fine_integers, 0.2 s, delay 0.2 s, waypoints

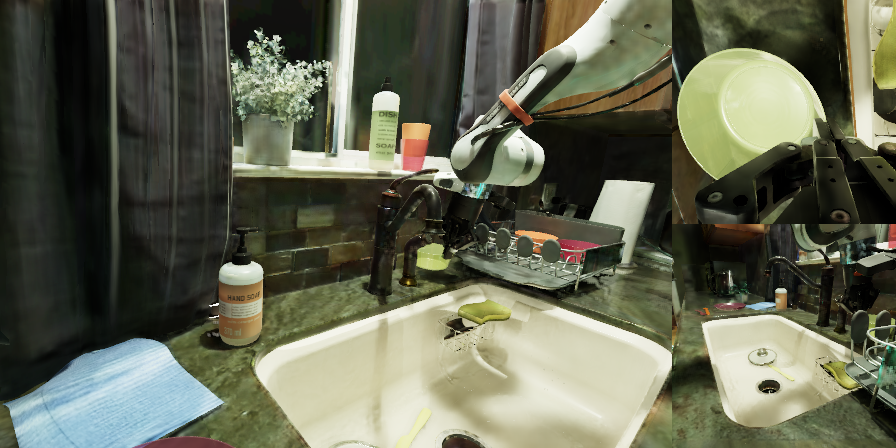R 635 -100 74, 25 -3 -97, -96 13 -25, 3. Camera 126 600 296, 81 -55 -19, -55 -83 6
63522,-9964,7424,-19513,22259,-2852,311

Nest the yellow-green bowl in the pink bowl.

61710,-10847,11668,-19506,22461,-2704,0
